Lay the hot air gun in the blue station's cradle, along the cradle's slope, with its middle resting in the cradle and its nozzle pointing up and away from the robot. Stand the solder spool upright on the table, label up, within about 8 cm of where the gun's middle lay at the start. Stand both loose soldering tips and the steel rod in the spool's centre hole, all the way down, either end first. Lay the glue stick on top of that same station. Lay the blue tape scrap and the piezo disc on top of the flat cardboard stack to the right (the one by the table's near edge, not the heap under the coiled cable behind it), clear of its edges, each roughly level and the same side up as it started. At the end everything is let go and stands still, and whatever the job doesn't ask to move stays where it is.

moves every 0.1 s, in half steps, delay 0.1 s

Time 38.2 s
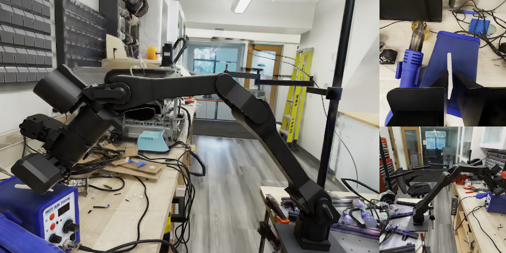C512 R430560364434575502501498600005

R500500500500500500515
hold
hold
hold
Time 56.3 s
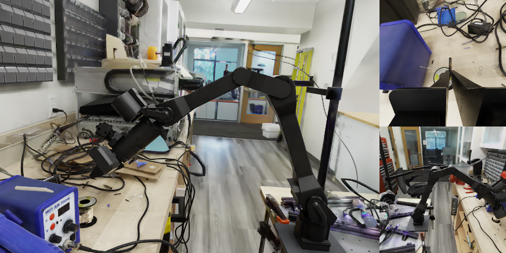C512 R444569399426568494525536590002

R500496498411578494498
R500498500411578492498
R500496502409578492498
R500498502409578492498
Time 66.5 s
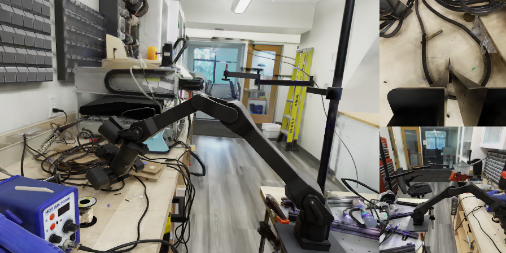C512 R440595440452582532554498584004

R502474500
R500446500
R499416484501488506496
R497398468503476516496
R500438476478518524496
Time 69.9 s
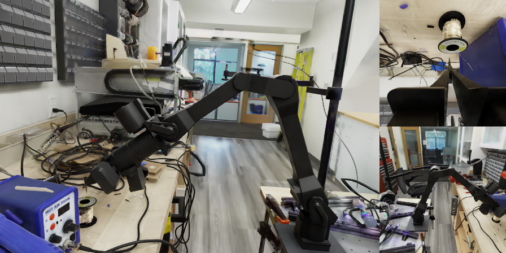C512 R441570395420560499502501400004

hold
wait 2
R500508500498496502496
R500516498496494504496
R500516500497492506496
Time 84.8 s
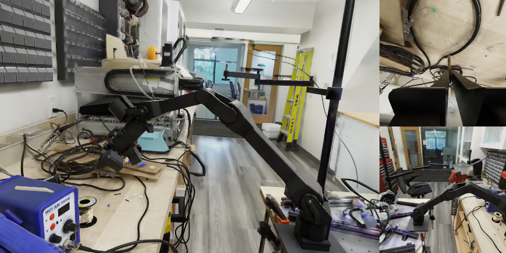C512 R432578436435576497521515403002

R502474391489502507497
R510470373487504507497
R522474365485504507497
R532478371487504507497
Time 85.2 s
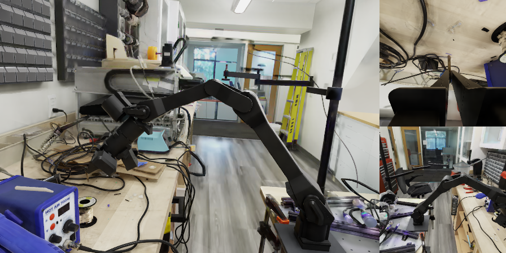C512 R433573415431572493519508402002

R538482384487502507497
R534486413489502507497
R523494448492502505497
R510498481
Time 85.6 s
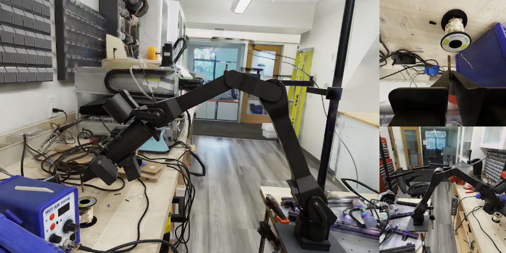C512 R439569394428568489517501401002

hold
hold
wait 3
R500508504
R501516508498500502497
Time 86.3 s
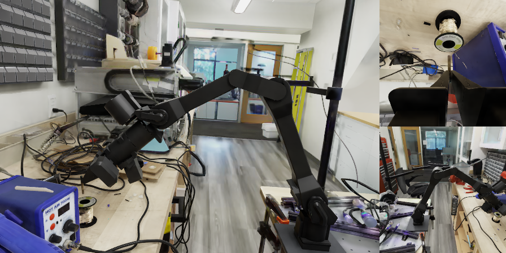C512 R440569393427568489516501401002

R501512506
R500514504498498502497
R500514502496498502497
R500514502
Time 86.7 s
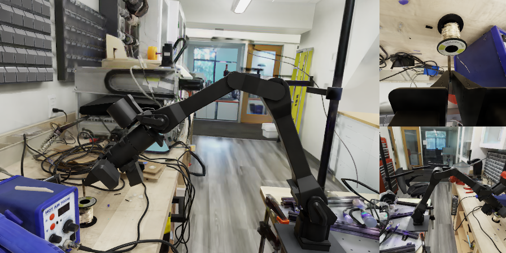C512 R440571394426566488516500401002

R500514502
R500514500
R500516500
R500514500
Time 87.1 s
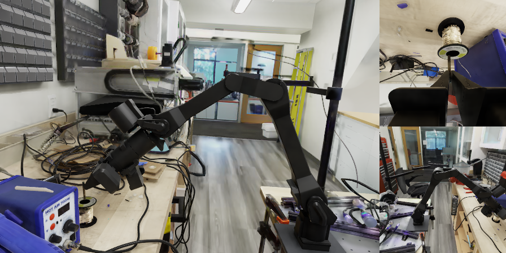C512 R440574395426566487516499401002

R500514498
R500510500
R500510500
R500512502
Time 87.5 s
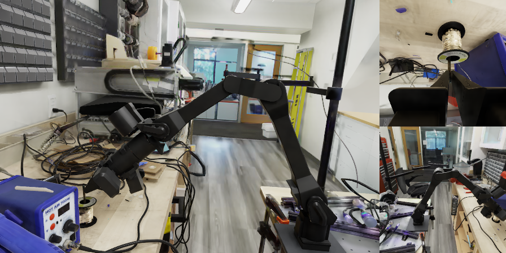C512 R440576395426566487516499401002

R500510500
R500508498
R500508498
R500510500
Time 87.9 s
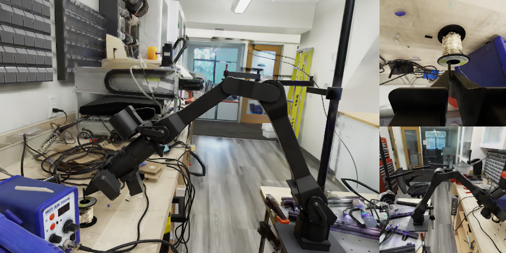C512 R440578395426566487516499401002

R500512500
R500510500
R500508500
R500508500
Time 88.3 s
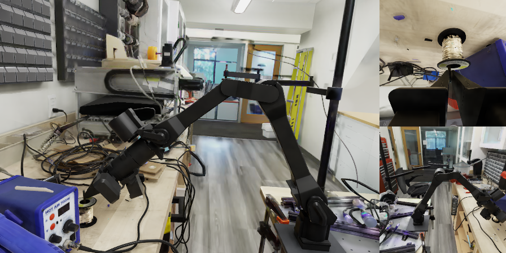C512 R440580395426566487516499401002

R498504500500500502514
R500502500500500502509
R500502500500500500507
R500500502500500500494
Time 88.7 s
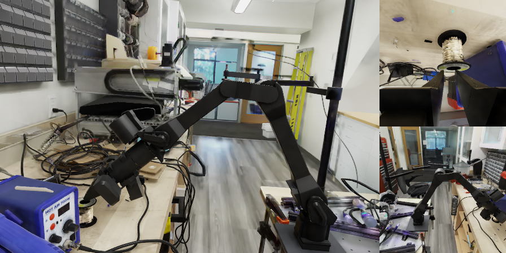C512 R440580395425565487516499401011

hold
hold
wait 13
R500480500
R498456498
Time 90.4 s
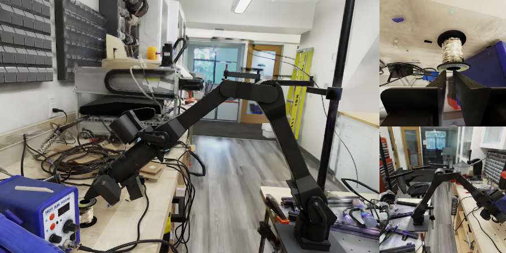C512 R440580395426565487516499401010

R516428499500500500540
R538412497500500500540
R560410497500500500540
R572416495500500500539
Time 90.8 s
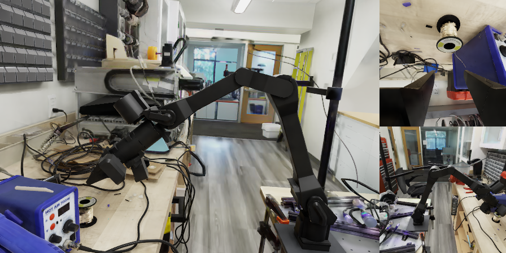C512 R446563394425565487516499401060

R582430497500500498525
R586434494500500500509
R554462497
R518488498
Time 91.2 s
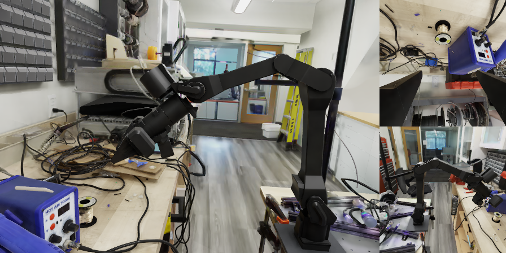C512 R461549394425565487516499401086

hold
hold
hold
hold
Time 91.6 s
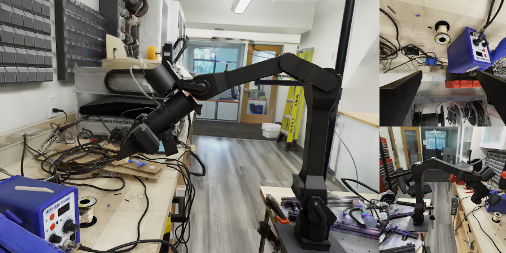C512 R461550394425565487516499401086

hold
hold
hold
hold
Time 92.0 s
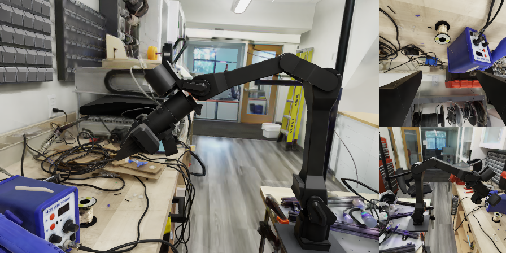C512 R461550394425565487516499401086

hold
hold
hold
hold
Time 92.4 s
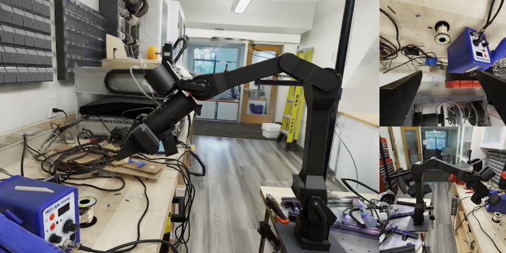C512 R461550393425565487516499401086

hold
hold
hold
hold
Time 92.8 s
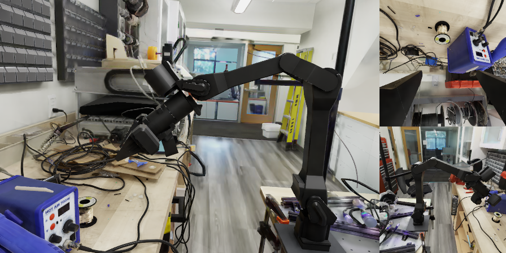C512 R461550393425565487516499401086

done
